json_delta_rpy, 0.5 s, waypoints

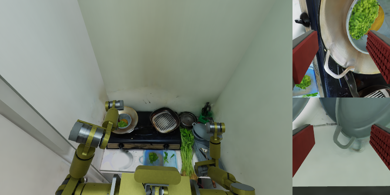R 477 -514 228, 24 -25 -94, 97 0 25, 61. L 502 292 337, 19 1 -98, 98 -3 19, 55. Camera -69 28 1361, 65 4 -76, 5 -100 0

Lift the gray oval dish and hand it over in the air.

{"right": {"position": {"x": 9.8, "y": 25.5, "z": -10.9}, "rotation": {"roll": 2.9, "pitch": -5.7, "yaw": -9.7}}, "left": {"position": {"x": -3.1, "y": 0.2, "z": -2.5}, "rotation": {"roll": -0.1, "pitch": -0.3, "yaw": -0.2}, "grip": 0.68}}
